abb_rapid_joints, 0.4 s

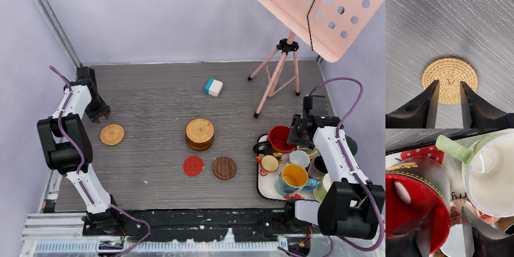R joints -7 71 52 -46 6 12, 255 -341 102, 40 -14 -90, -33 -94 0, 34. L joints 10 108 83 -45 -10 -26, 391 390 74, 29 23 -93, 62 -78 0, 27. Camera -172 10 951, 50 2 -86, -1 -100 -2
T_ROB_R: MoveAbsJ [-6.7,71.0,51.5,-45.6,5.8,12.3], vmax, fine, tool0;
T_ROB_R: g_MoveTo 34.1;
T_ROB_L: MoveAbsJ [10.2,108.0,82.8,-45.5,-10.5,-26.4], vmax, fine, tool0;
T_ROB_L: g_MoveTo 27.2;

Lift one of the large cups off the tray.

T_ROB_R: MoveAbsJ [-6.7,71.0,51.5,-45.7,5.8,12.3], vmax, fine, tool0;
T_ROB_R: g_MoveTo 0.0;
T_ROB_L: MoveAbsJ [10.3,108.7,81.1,-41.2,-10.3,-26.3], vmax, fine, tool0;
T_ROB_L: g_MoveTo 66.9;
